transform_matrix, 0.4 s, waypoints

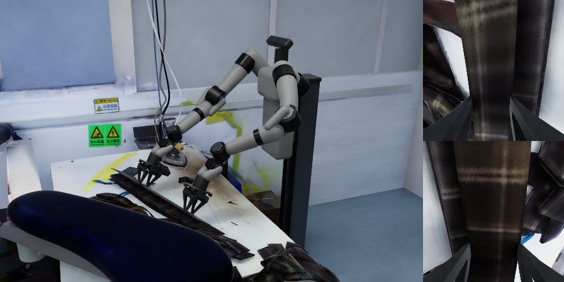R 643 42 62, 49 19 -85, 79 33 52, 46. L 527 326 60, 49 18 -86, -82 -26 -52, 37. Camera 918 1636 837, -32 -88 -34, -94 34 0
right matrix: -0.375 0.787 0.490 0.643 0.927 0.326 0.185 0.042 -0.014 0.524 -0.852 0.062; gripper: 0.046
left matrix: 0.314 -0.816 0.486 0.527 -0.949 -0.259 0.178 0.326 -0.019 -0.517 -0.856 0.060; gripper: 0.037

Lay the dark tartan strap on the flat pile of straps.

right matrix: -0.366 0.786 0.499 0.648 0.930 0.315 0.187 0.043 -0.010 0.532 -0.846 0.068; gripper: 0.001
left matrix: 0.314 -0.810 0.495 0.530 -0.949 -0.256 0.182 0.328 -0.021 -0.527 -0.850 0.063; gripper: 0.000
